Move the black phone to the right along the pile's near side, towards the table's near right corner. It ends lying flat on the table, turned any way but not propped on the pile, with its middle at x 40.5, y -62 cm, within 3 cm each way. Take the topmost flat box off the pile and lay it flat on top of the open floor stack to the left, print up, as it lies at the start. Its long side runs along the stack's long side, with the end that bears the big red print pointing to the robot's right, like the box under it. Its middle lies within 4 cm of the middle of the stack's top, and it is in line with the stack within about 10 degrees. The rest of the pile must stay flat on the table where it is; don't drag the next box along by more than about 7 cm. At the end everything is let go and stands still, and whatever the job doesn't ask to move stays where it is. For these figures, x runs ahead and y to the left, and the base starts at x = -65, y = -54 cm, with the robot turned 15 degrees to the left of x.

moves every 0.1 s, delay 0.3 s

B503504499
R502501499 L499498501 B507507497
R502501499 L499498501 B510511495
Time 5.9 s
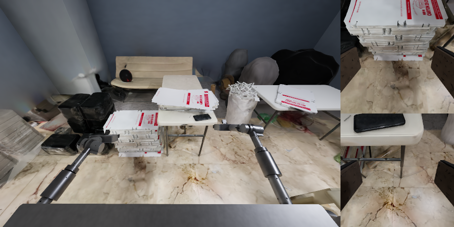C539 R597670413497570572600503501078e604628268 L388679398499568573600500501078e384630252 E500539

B512513495
B513514494
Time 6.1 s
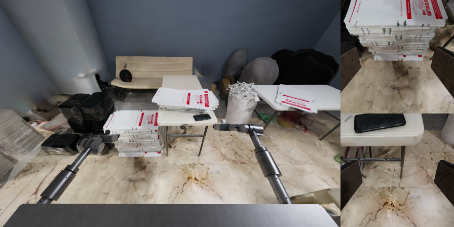C539 R597670413497570572600503501078e604628268 L388679398499568573600500501078e384630252 E500539

B513514494
B513514494
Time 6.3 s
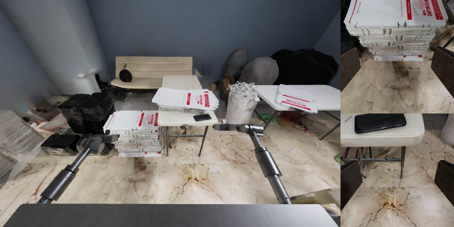C539 R597670413497570572600503501078e604628268 L388679398499568573600500501078e384630252 E500539

B513514493
B513514493
